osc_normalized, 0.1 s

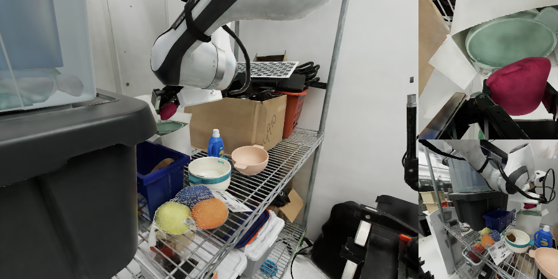R 927 -59 197, 68 -4 -73, 6 100 0, 54. Camera 344 340 360, 65 -67 -37, -72 -69 -1

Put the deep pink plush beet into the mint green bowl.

[0.013, -0.001, -0.056, 0.000, 0.000, 0.000, 0.67]
